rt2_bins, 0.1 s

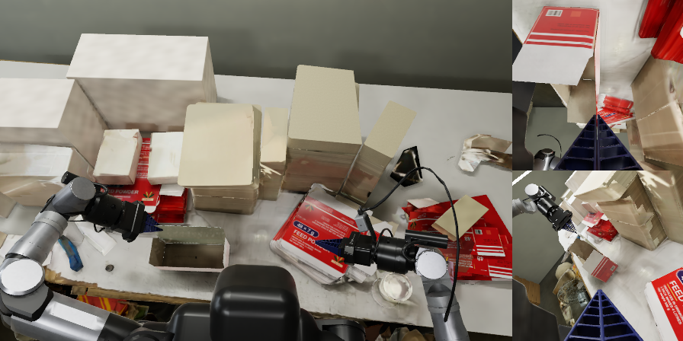R 280 -196 279, 28 91 -30, 65 -41 -65, 0. L 330 285 186, -4 -61 -79, 100 -1 -5, 2. Camera 9 -31 1242, 45 2 -89, 3 -100 0

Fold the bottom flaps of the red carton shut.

0 128 128 128 128 128 128 255 128 128 128 128 128 128 255
